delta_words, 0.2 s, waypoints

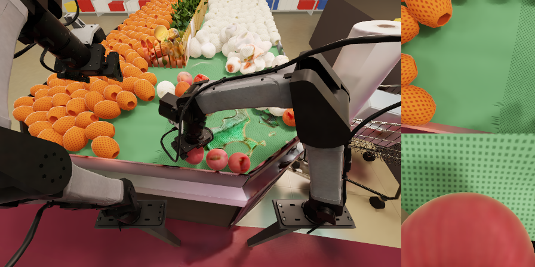R -50 490 317, -10 99 5, 78 4 63, 83. L -278 235 397, -1 88 47, 100 1 0, 94. Camera 511, -3 78 63, 100 4 0

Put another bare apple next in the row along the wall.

R right 1 down 30 near 3 tipnear 1 tipright 2 open 11 L right 0
